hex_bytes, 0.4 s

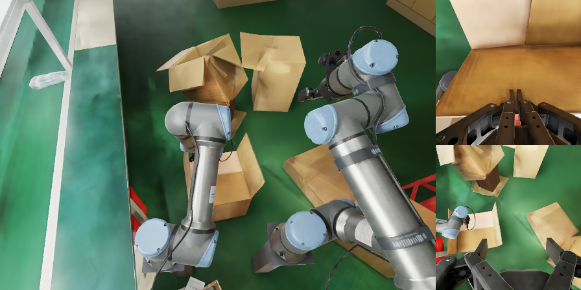R 334 564 567, -1 88 47, 100 -1 5, 88. L -162 1199 706, -63 77 -11, 16 -1 -99, 6. Camera 1725, 0 83 56, 100 0 0

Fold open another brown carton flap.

80080080080080080000073480D874800800800F03
